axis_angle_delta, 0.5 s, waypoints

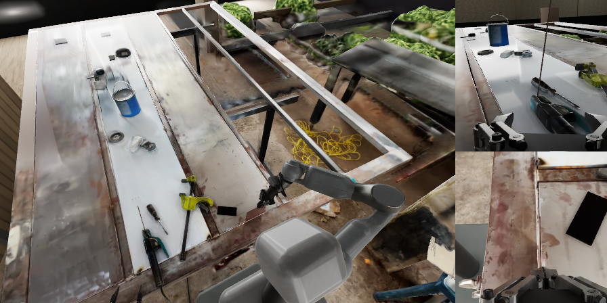R 374 -204 106, 0 50 -87, 100 0 0, 2. L 293 447 143, 89 -38 -24, -40 -92 0, 89. Camera -13 156 1178, 58 -28 -77, -44 -90 0

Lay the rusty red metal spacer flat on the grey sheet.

right position: 0.4 -0.1 0.4; rotation: 0.24 -0.95 -0.21 0.8; gripper: 0.0
